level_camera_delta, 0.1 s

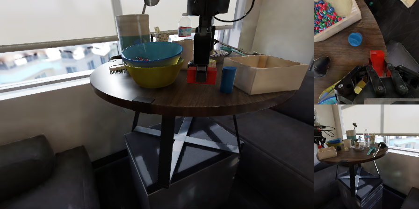R 94 105 330, 1 100 0, -33 1 -95, 30. Camera 162, -2 47 88, 100 5 0

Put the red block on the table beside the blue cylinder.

R494519499500503501471
